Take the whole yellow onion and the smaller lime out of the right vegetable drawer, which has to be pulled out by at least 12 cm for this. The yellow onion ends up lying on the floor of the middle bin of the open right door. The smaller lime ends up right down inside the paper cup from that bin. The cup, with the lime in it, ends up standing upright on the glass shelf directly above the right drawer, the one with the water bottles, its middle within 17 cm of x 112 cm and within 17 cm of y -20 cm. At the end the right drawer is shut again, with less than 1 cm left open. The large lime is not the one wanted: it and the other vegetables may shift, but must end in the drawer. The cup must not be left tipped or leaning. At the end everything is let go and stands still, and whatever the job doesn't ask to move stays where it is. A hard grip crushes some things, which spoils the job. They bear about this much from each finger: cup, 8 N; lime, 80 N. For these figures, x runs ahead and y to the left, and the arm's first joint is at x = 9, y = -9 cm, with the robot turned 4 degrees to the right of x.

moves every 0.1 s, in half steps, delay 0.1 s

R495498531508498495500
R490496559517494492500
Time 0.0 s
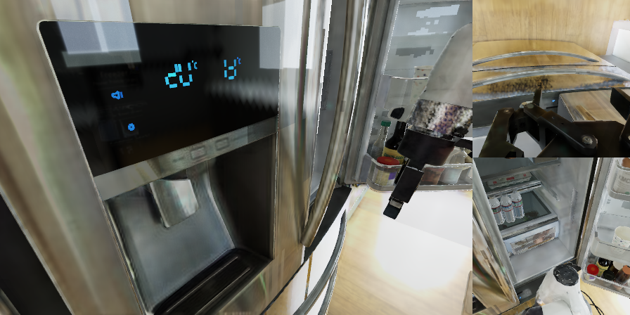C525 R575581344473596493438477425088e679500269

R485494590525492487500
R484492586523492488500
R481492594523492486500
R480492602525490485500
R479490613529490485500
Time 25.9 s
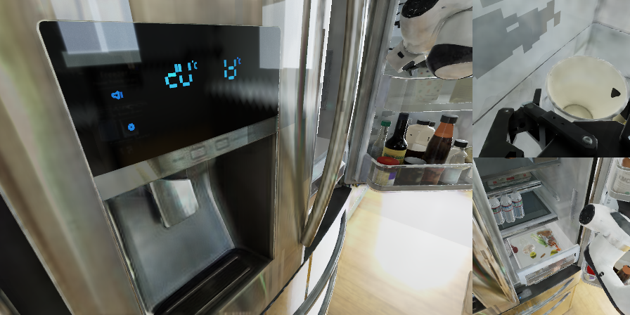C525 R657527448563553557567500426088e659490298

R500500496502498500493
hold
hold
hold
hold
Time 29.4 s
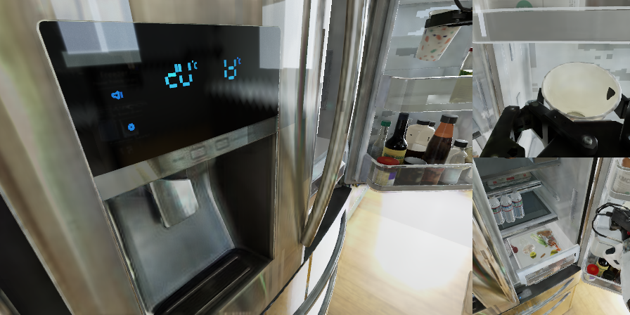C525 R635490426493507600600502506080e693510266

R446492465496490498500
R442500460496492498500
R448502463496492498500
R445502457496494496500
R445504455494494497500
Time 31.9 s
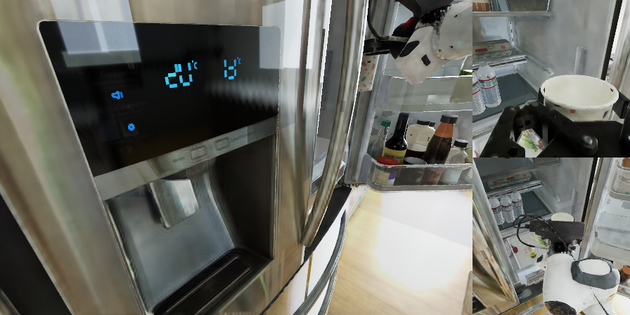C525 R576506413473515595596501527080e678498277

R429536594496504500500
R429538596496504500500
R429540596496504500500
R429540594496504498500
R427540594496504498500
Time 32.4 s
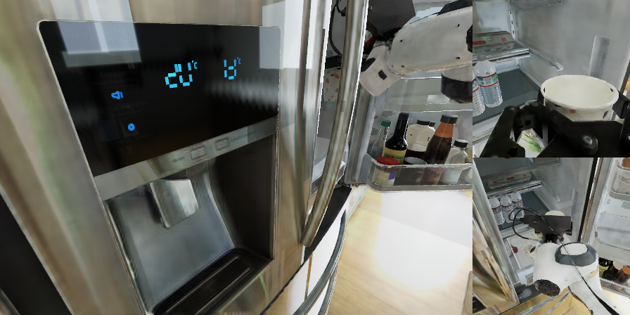C525 R565514424474518595597501526080e666492288

R425542594496504498500
R427540592
R425542592496504500500
R423544594
R425544592496502500500
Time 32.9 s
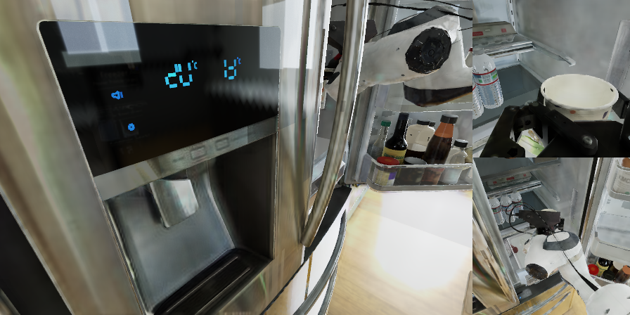C525 R555522435476521595597501524080e652489298

R423546592496500498500
R423548592496500498500
R426544588
R439534574496500500500
R446530566
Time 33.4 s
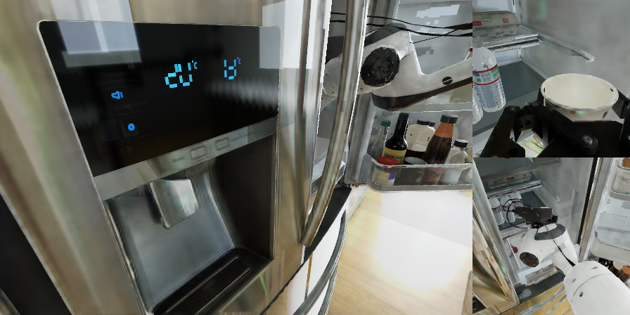C525 R544530446477523595597500524080e638490308

R454526559494502503500
R459524556494502503500
R463524552
R467522548
R472522545
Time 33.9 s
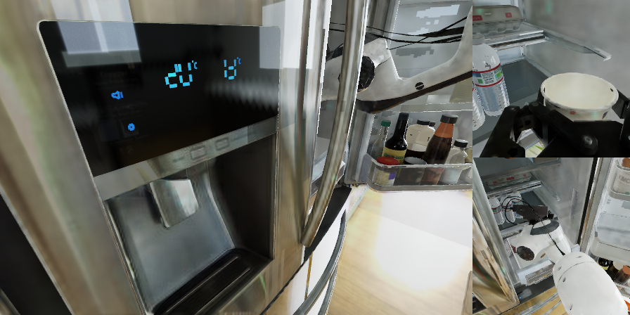C525 R538534451477524594597500523080e630493313

R476520543
R478518540
R478518538
R480518538
R483516534
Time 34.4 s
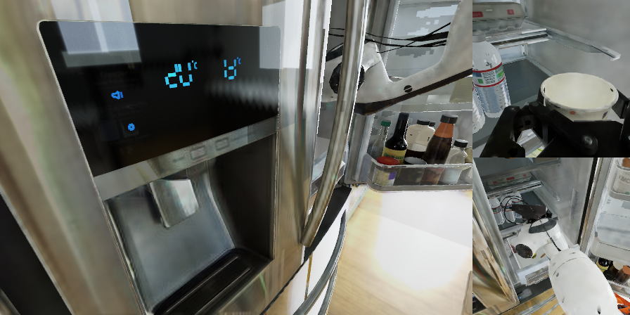C525 R535536454477524594597499523080e626494315

R487514531
R491512529
R493512527
R493510527494502503500
R494510525
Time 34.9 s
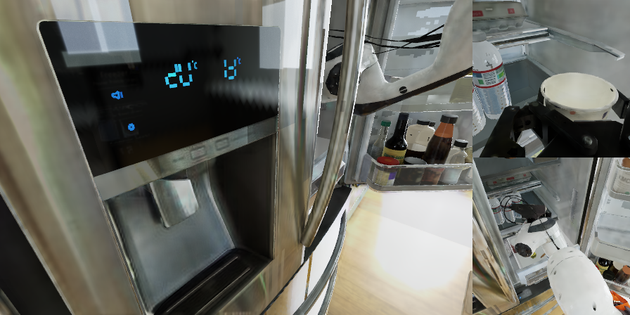C525 R533537456477525594597501523080e624495317

R494508519
R495504511
hold
hold
R504496496
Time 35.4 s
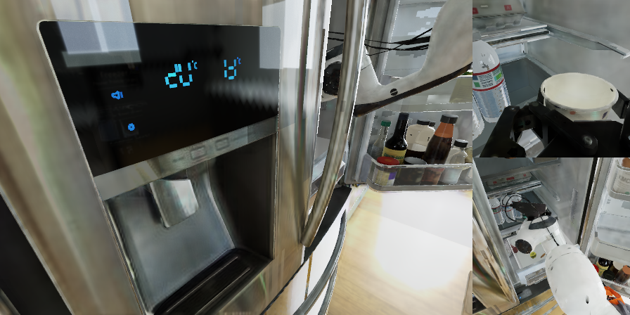C525 R532538459478526594597502523080e622496319

R504498496
R506498495
R505500493
R503500494
R503500494
R503500494
R503500494
R490506519
R477512547
R463516570
R449522592
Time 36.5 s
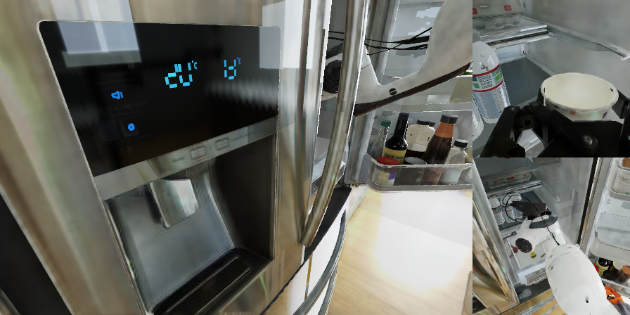C525 R532538460478527594597502522080e621497320

R436526603504500498500
R430528605
R426528608
R424526608506500499500
R426524608506500499500
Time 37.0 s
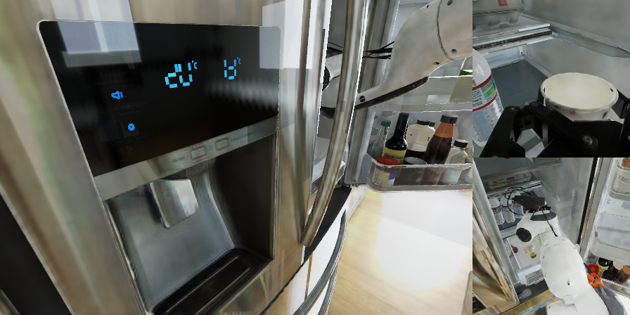C525 R526541474480528594598501521080e612506331

R430530599506498501500
R436534587506498501500
R447532570506498501500
R458536546506498501500
R469536527506498501500
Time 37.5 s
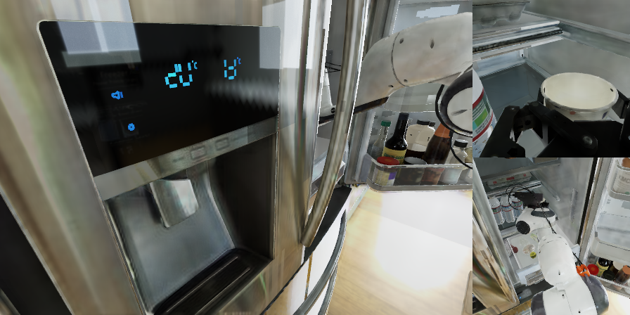C525 R518546488480527594598501520080e604519342

R476530517
R482526506
R486520501
R488520497
R489522493
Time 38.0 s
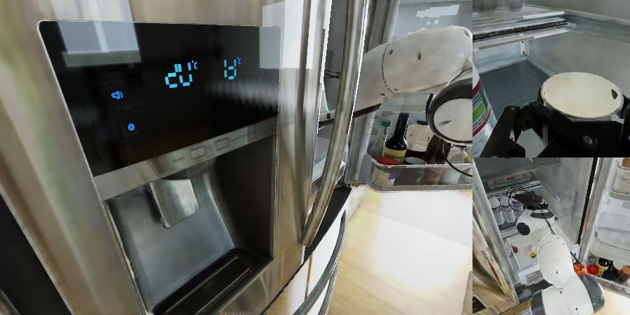C525 R517550489480526594598501521080e603522344

R491526489
R493530487
R493528489
R495522490502500500509
R495516492502500500509
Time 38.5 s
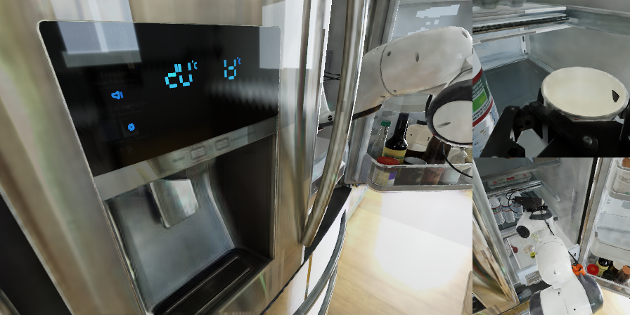C525 R516553488479525595598501521081e602522344

R495512494502500500507
R495512494
R495512494
R495510494
R496508496
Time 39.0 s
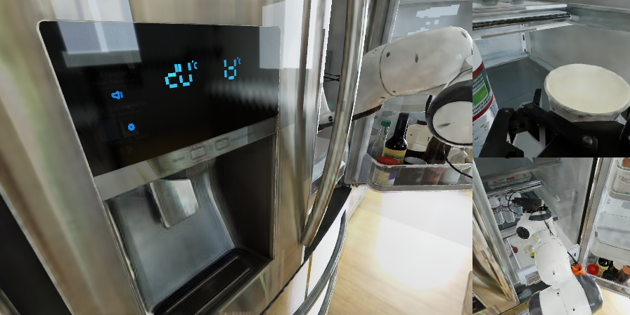C525 R516554488479525595598500521088e602522343

R498504498
hold
hold
hold
hold
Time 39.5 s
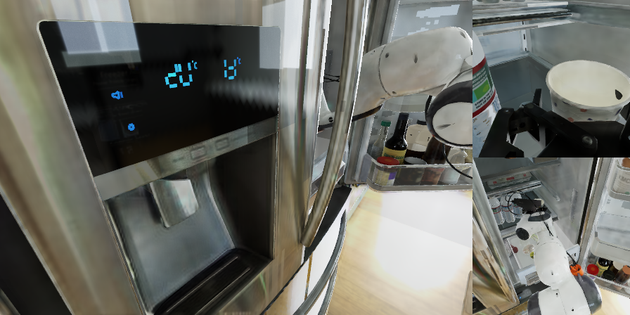C525 R516554487479525595598501521088e601522342

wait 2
R505498493
R510494483
R518488454
R525480427
R527476427
R534472414496502500500
